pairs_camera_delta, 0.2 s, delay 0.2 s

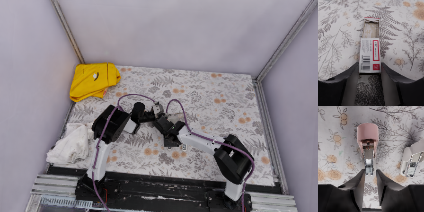R 59 195 990, -1 19 98, 100 -2 1, 22. L 39 67 1093, 94 -9 33, 25 84 -49, 37. Camera 987, 2 -52 -86

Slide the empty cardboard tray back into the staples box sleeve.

R: position x=+4 y=-38 z=-41 rotation rx=+7.3 ry=-0.1 rz=+0.2 grip=-1 | L: position x=+0 y=+0 z=+0 rotation rx=-0.1 ry=+0.0 rz=+0.1 grip=-2
